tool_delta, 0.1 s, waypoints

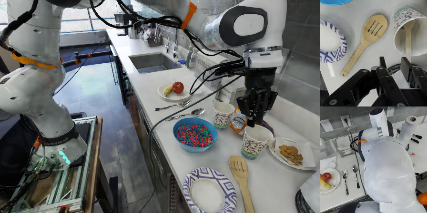R 286 321 375, 7 96 -28, 93 4 36, 30. Camera 506, -2 56 83, 100 3 0

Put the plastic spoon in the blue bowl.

R489527501501496509501
